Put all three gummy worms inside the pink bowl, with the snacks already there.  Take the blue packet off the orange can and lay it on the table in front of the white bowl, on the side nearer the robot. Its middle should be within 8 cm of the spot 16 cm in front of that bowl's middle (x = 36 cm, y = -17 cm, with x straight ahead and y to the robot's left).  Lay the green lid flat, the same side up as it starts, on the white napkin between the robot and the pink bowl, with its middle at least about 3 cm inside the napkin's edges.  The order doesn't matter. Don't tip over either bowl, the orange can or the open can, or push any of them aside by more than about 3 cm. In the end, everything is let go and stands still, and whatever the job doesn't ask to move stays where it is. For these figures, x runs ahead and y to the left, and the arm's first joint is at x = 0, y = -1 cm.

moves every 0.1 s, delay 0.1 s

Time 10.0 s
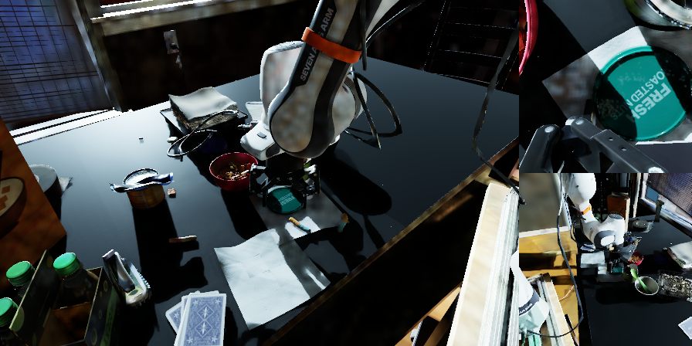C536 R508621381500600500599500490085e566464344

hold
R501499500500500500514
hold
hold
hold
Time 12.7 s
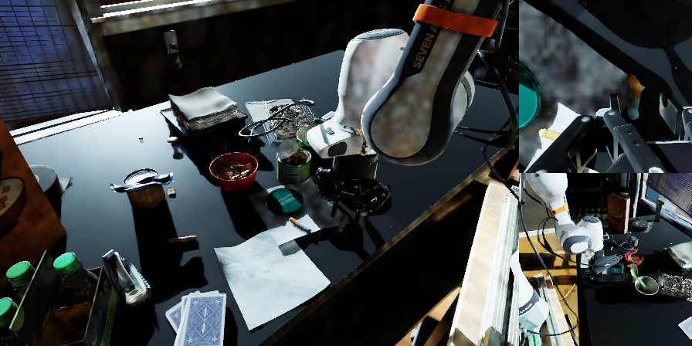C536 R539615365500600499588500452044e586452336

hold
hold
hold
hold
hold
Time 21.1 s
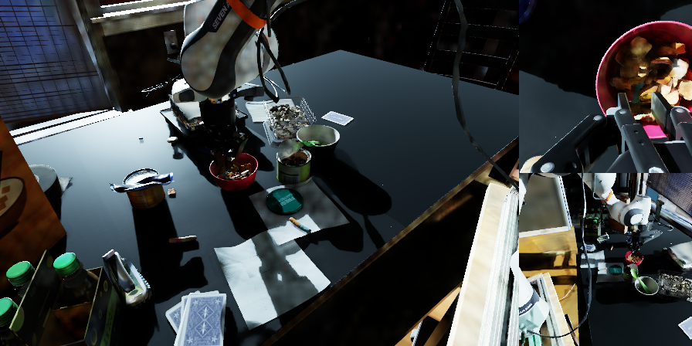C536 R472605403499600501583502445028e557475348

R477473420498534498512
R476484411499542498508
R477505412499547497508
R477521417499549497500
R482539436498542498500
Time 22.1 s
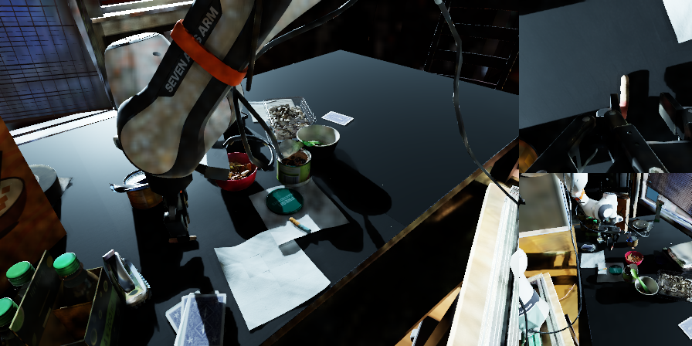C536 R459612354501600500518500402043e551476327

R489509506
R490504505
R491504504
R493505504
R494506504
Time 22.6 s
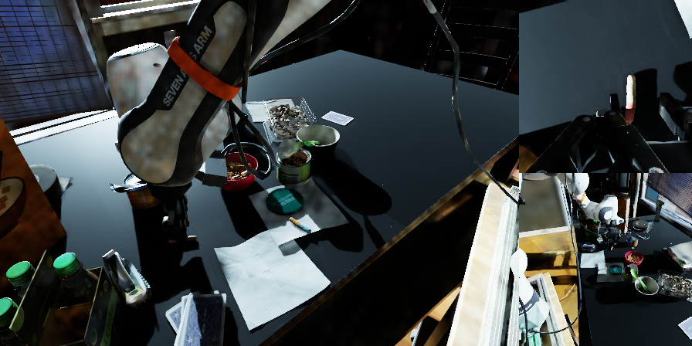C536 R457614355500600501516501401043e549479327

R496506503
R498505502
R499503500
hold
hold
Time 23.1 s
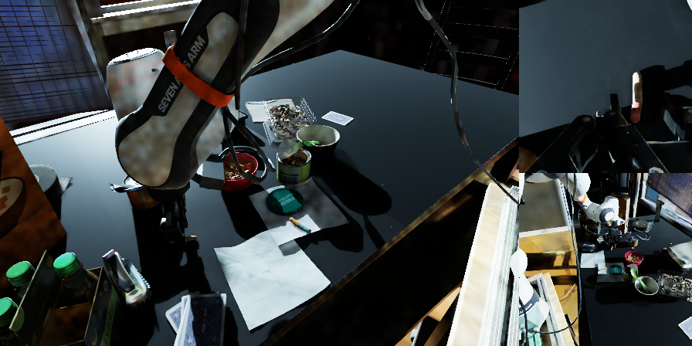C536 R456616356500600500514500401043e548481327

R501497499
R501498499
R502498499
R502498499
R502498499
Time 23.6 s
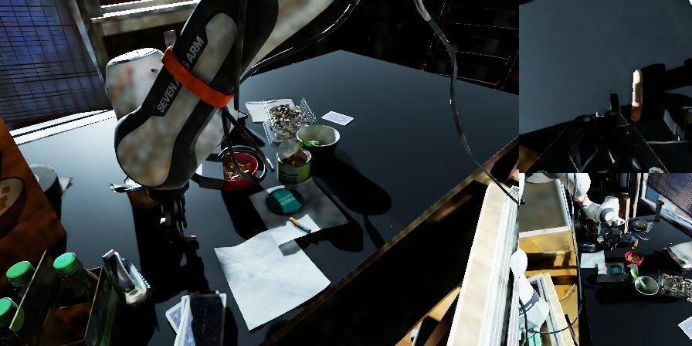C536 R455616356500600500515500401043e548481327

R502498499
R502498499
R502503499
R502509499
R502511499
R502513499
R501512500
R500510500
R498507500
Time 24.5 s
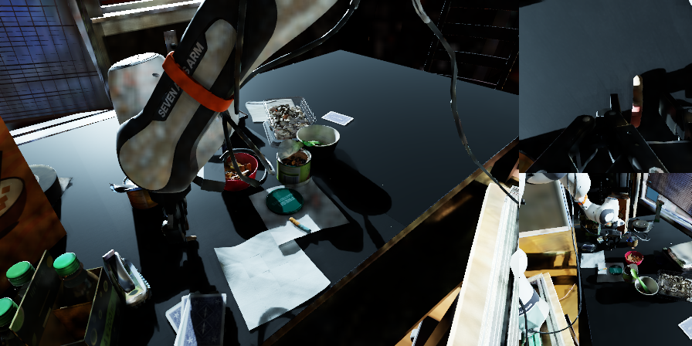C536 R456618356501600500515500401043e547482327

R497505500
R497505500
R497505500
R498504500500500501460
R498503500500500500460
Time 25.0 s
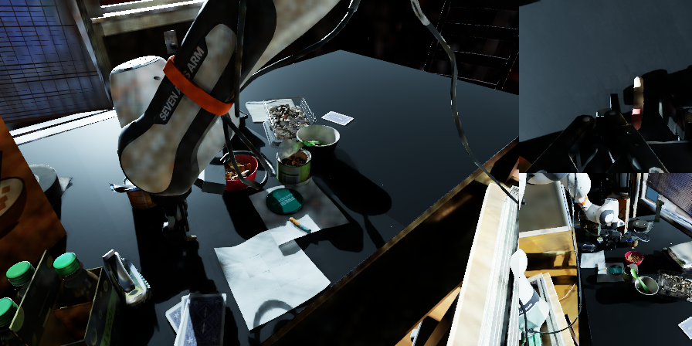C536 R456619356500600500515500401041e547482328

R499501500500500500460
R498499500500500500470
R499499500500500500480
R499499500500500500490
R500499500500500500490
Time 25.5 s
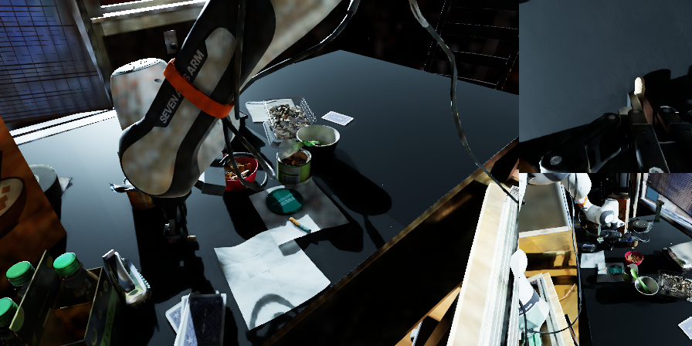C536 R456619356500600500515500401009e547482328

R500500500500500500491
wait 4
R503489505
R506478509
R515463525500496500491
R526449539500493499491
R540443554500485498491
R552443561500479497491
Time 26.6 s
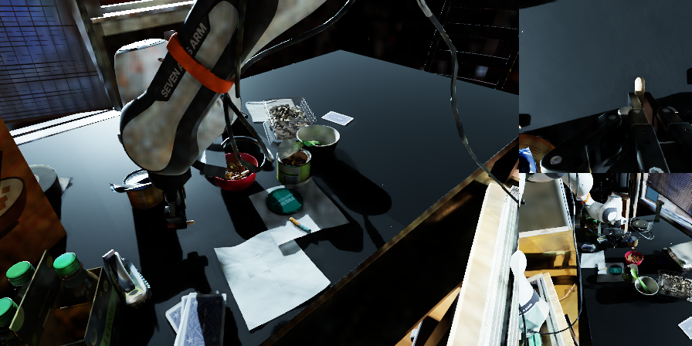C536 R456612364497600500520501402009e550479331

R559451564500474497491
R561460563499471496491
R559478557499472496491
R555493553499474497491
R544512536499480497491
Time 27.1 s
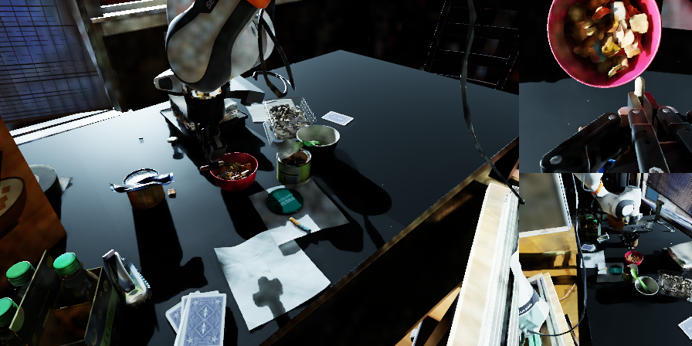C536 R471598393498600501549502413009e560470342

R533526523499485497491
R520529508500490498491
R509529500501494499491
R504520497501497499491
R503511496
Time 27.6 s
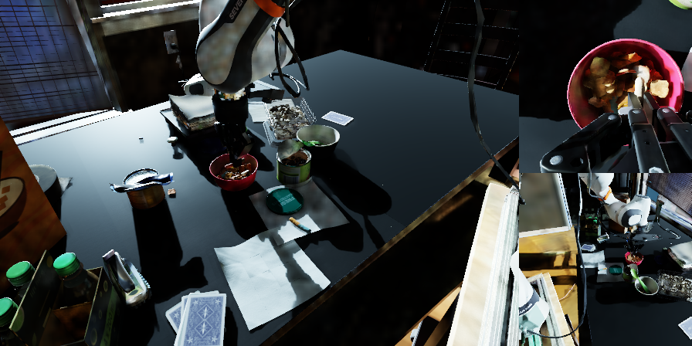C536 R481606402500600499561499421009e561471349

R502502498
R502498500
R502497501
R502497501
R503497501
R503498500
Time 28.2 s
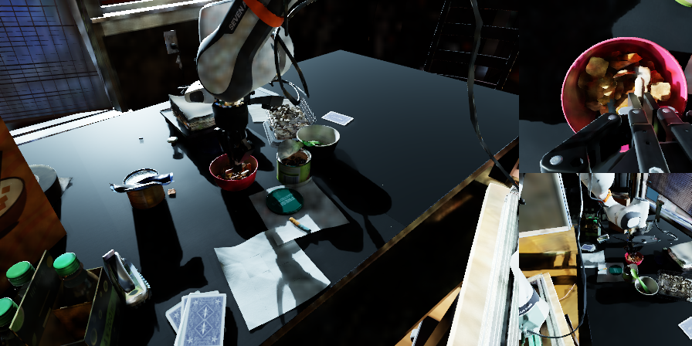C536 R480608401500600499562499422009e560472349

R503498500
R503498499
R503498499
R503498499
R503499499
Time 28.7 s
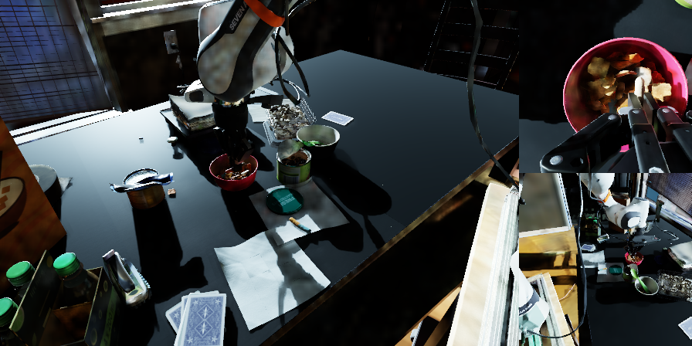C536 R481608401500600500563499422009e560472349

R503499499
hold
hold
hold
hold
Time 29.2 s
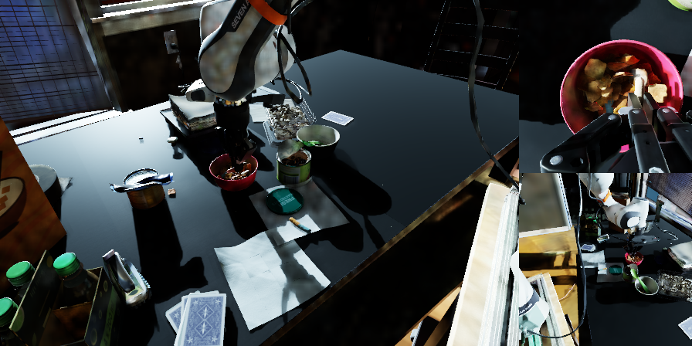C536 R481608401501600499563499422009e561471349

hold
R499501500501500500519
R499501500501500500519
R503491496500500500519
R507481491500500500510
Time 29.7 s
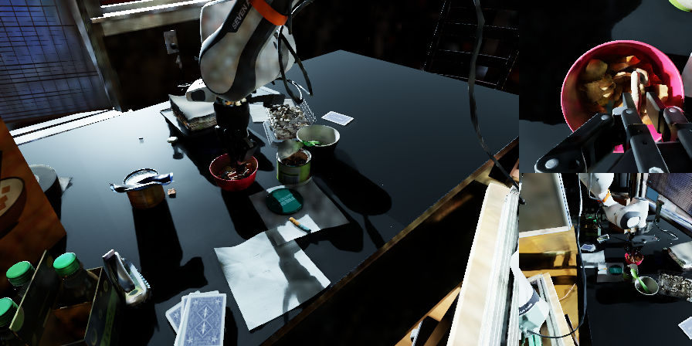C536 R481607401500600500563500422023e561471349

R520476476500514500500
R532474462500528500500
R540481454500540500508
R543487451500547500508
R542495453500551500510
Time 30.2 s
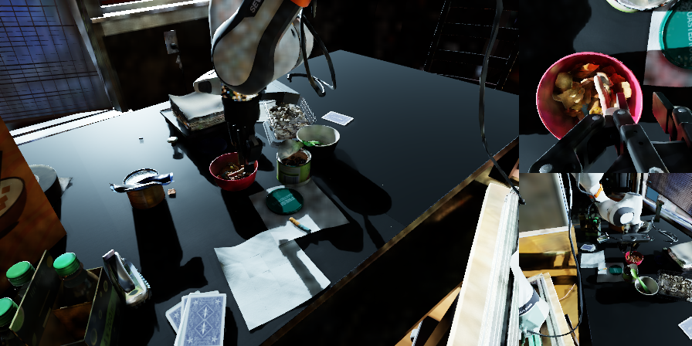C536 R489601393501600500539500408033e567464344

R540499457499553501505
R538503460499554501508
R536506462499555502500
R536510461500555502500
R535513460500555501500
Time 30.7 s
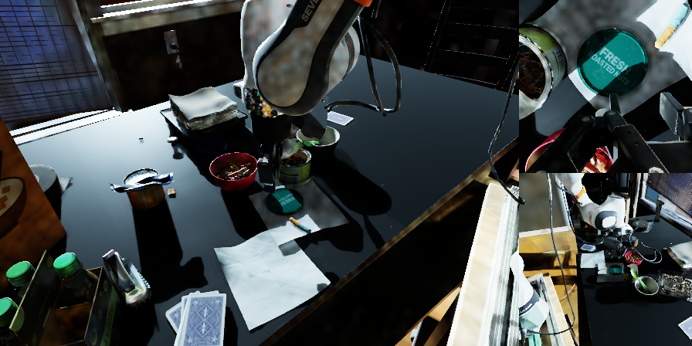C536 R503603378501600501472501404044e575456335

R533520462499548501500
R529524466499542501500
R520525478499527501500
R512524489500516501500
R503517497500508501500
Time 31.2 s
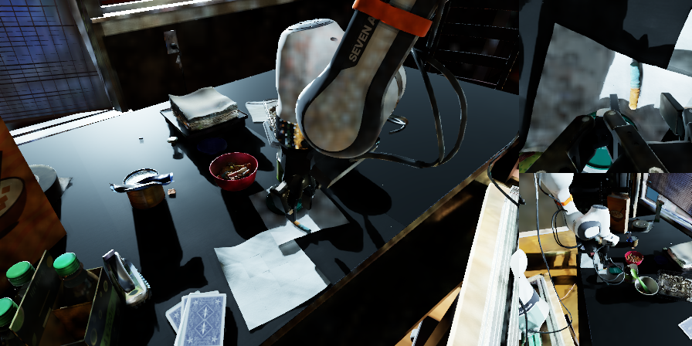C536 R516611364501600500428500431044e577455331

R498512501500504500500
R495508503
R494505504
R493504504
R493504504
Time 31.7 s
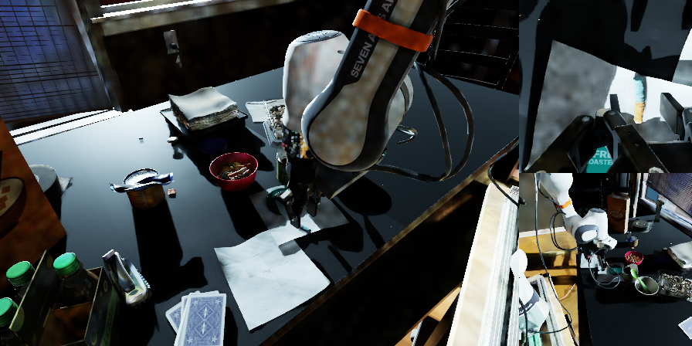C536 R517614363500600500425500434044e575456331

R494504503
R495504503
R497503502
R498502501
hold
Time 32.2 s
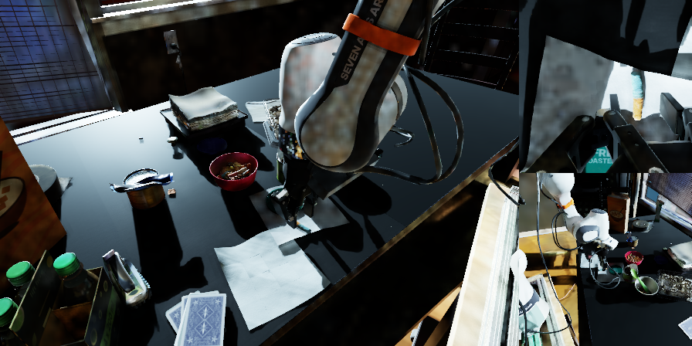C536 R516615364500600500424500435044e574457331

hold
R501498499
R501498499
R501498499
R501498499
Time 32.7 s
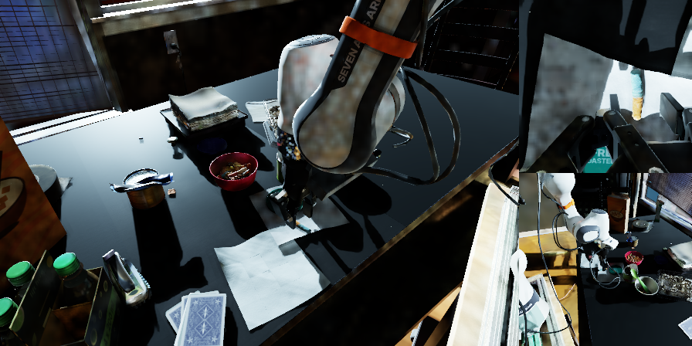C536 R515615364500600500424500435044e573457331

R501498499
R501498499
R501498499
R501503499
R501508498500498500500
R501511498
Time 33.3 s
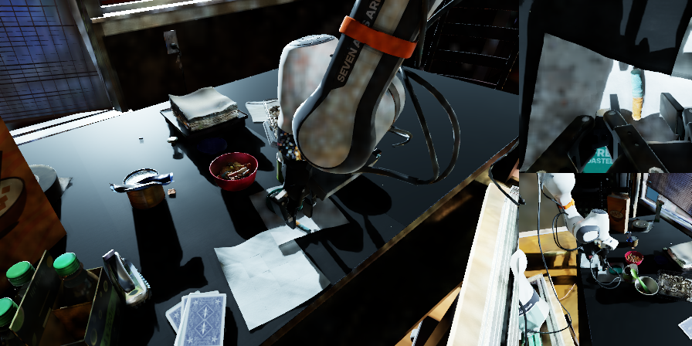C536 R515615364500600500424500435044e573457331

R501513499
R500512501
R499509502
R498507503
R497505503
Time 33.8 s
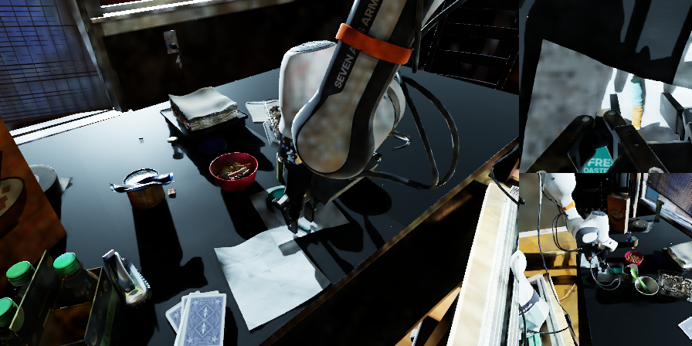C536 R516617363501600499425500433044e572458331

R497504503
R497504503
R498504503501500501460
R499504502501500501460
R499503501500500500460
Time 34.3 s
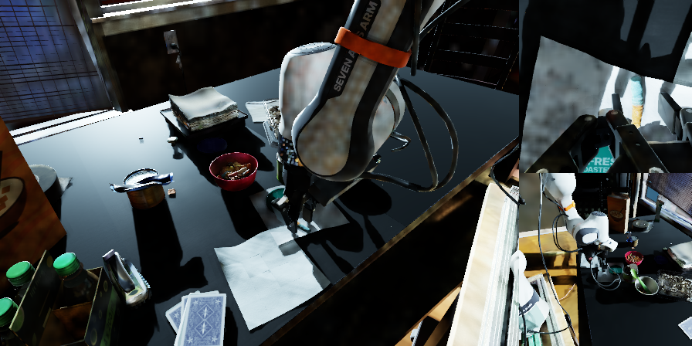C536 R516618363500600500425500433035e571458331

R500501501500500500470
R499500500500500500480
R500499500500500500489
R500499499500500500490
R501499499500500500490
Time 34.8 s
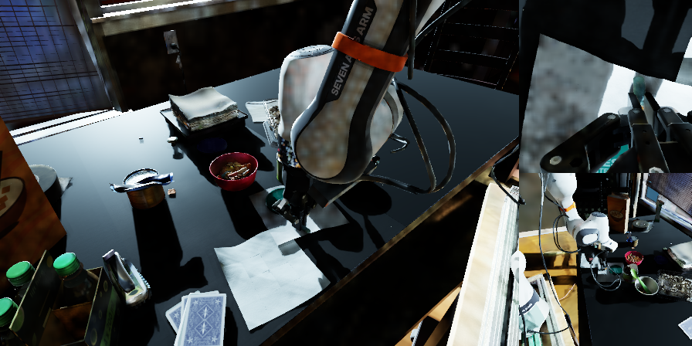C536 R515619364500600500425500433009e571459332

R501499499500500500491
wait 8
R496488505
R492476510
R478461526500493500491
R467449539499486499491
R457446552498472499491
R453449562499460498491
R451460569499450497491
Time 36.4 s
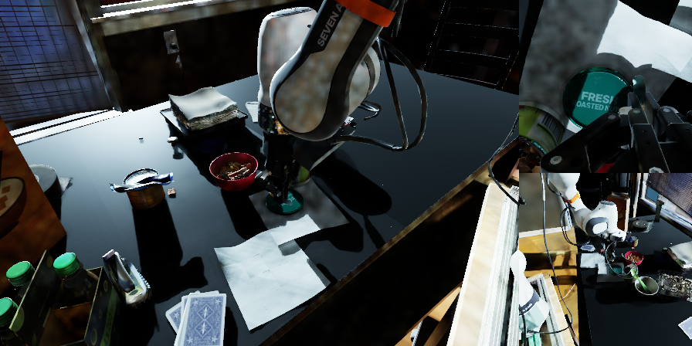C536 R504605375498600501439499421009e575457334

R450471570500445497491
R448490569500446496491
R445507568501449496491
R454530555501460495491
R462545543500470495491
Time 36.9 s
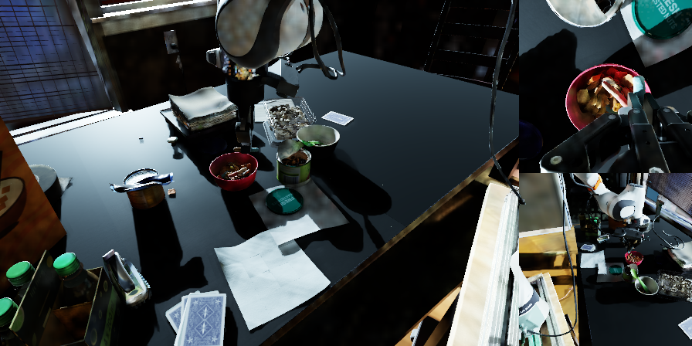C536 R486593399496600500500500400009e571461343

R476549527500482495491
R485544516499490496491
R490528509499495497491
R493514507500497498491
R494504506
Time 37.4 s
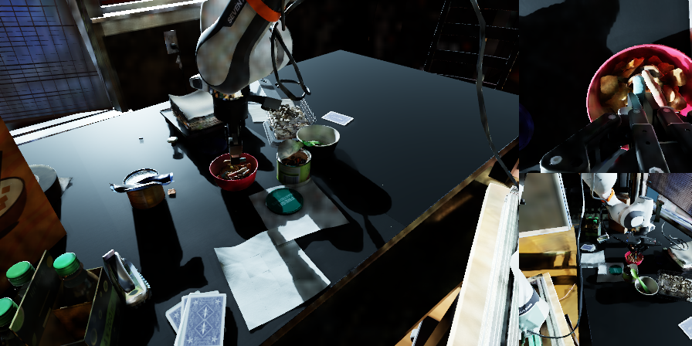C536 R479607406499600500519500402009e560473351

R496501505
R497501504
R499502503
R500503503
R501504502
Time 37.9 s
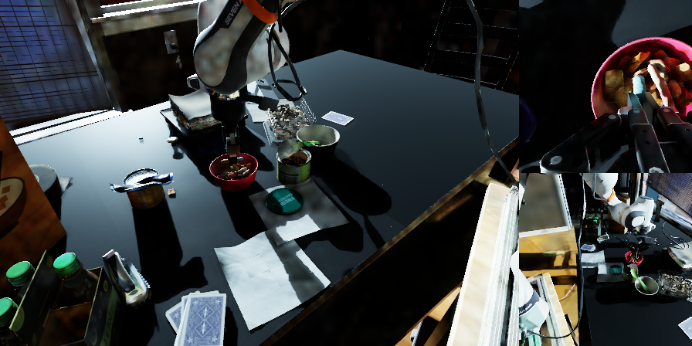C536 R478607407499600500520500402009e559474351

R501503501
hold
hold
hold
hold
